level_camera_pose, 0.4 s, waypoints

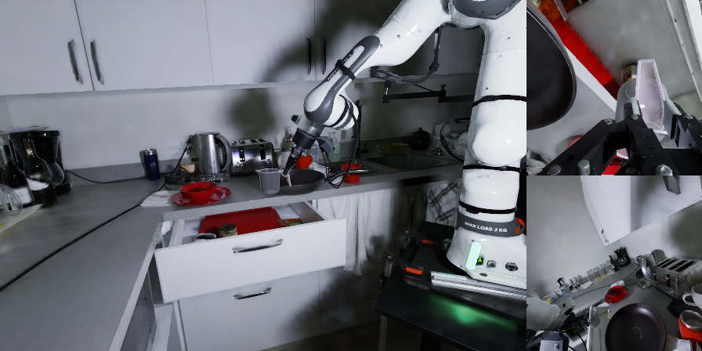R 70 230 937, -48 87 14, -28 0 -96, 25. Camera 368, -2 25 97, 100 7 0
R517557484452587514472500404025

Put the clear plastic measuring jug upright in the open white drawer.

R519558480452587514472500404000
